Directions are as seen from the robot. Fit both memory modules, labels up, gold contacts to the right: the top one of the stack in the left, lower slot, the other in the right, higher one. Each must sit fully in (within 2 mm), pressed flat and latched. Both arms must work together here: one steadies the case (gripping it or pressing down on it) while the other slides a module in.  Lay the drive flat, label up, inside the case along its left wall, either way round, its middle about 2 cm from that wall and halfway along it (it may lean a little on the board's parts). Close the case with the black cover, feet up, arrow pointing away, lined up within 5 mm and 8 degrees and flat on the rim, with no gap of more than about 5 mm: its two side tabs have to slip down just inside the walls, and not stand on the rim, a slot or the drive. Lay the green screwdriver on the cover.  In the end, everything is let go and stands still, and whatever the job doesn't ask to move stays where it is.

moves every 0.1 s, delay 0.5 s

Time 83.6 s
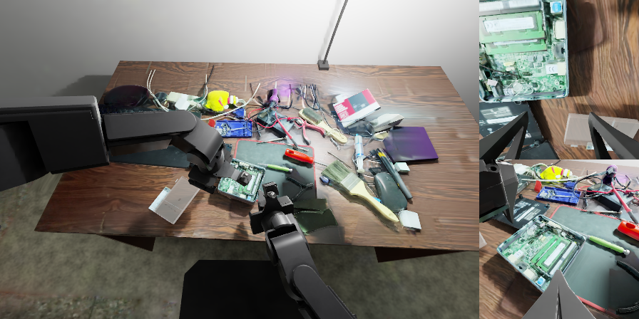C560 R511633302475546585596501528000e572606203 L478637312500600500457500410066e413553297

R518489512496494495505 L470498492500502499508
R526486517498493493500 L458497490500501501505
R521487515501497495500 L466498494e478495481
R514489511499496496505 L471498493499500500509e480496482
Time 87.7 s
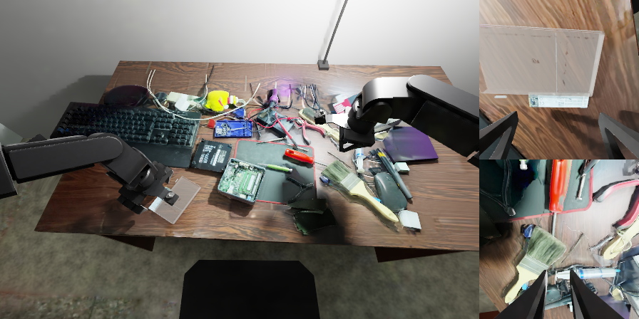C560 R569624330499600500525500597024e620557277 L438644304499600500450500413088e388546279

L501505500500501500500
L501509500
L501508499
L504510495
L505511495
L504510495
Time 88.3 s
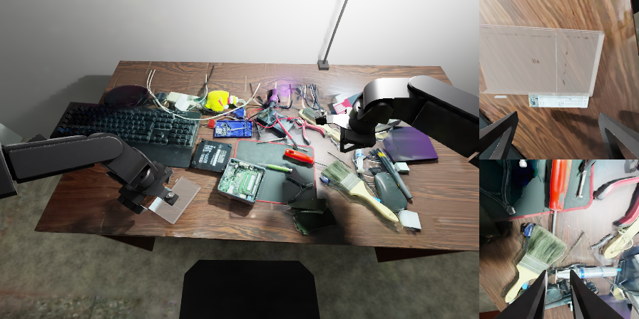C560 R569625330499600500526500597024e620557276 L438644304500600500450500413088e388547279

L504509495
L503510496
L504511495
L504510495
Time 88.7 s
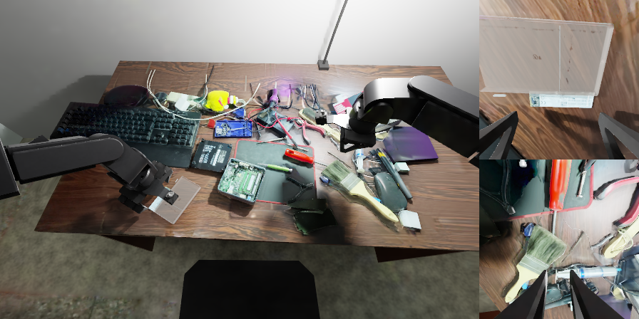C560 R569625330499600500526500597024e620557276 L437646305499600501451501413088e389547279

L504507496
L504505496
L504504496
L504504496
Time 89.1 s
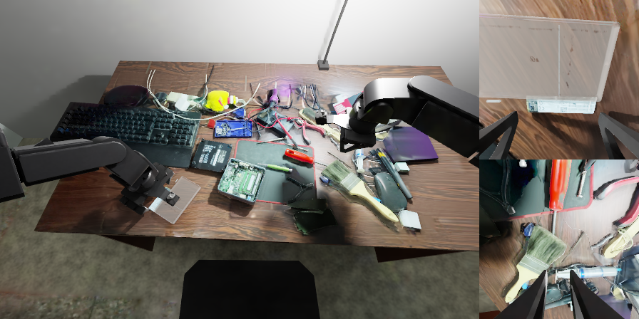C560 R569625330499600500526500597024e620557276 L437649305499600501451500413088e389548279

L504504496
L504503496
L502501498
hold
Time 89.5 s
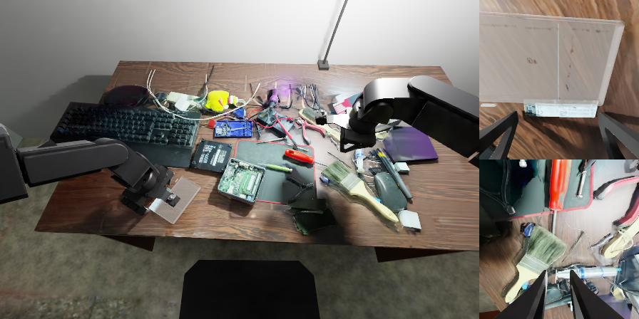C560 R569625330499600500526500597024e620557276 L437650305499600501451500413088e390549279

hold
hold
L501501500
hold
